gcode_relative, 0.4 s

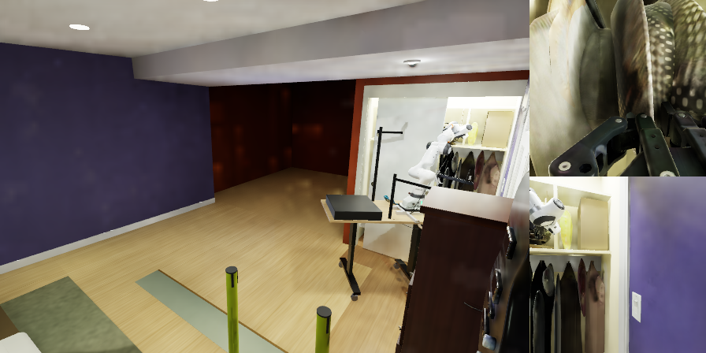R 599 -580 697, 92 -8 -38, 37 -13 92, 15. Camera -2634 1396 1067, 96 5 -26, 5 -100 0

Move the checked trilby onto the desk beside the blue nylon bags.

G91 G1 X-19.1 Y8.6 Z-0.2 A0.7 B0.7 C0.2 S0.0
